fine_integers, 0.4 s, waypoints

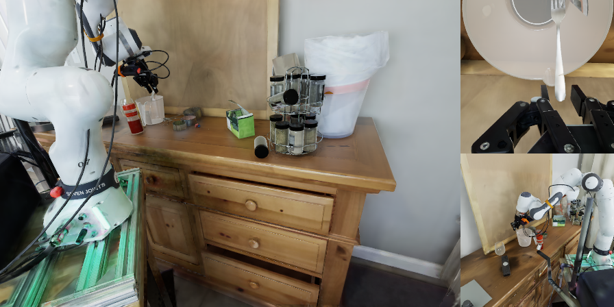R 197 672 143, 27 30 -92, -75 67 0, 34. Camera 201 -579 352, 26 85 -46, 94 -33 -8
19732,67227,14287,-11287,25144,2312,3432

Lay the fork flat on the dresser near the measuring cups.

19772,67470,14318,-11292,25118,2384,3418
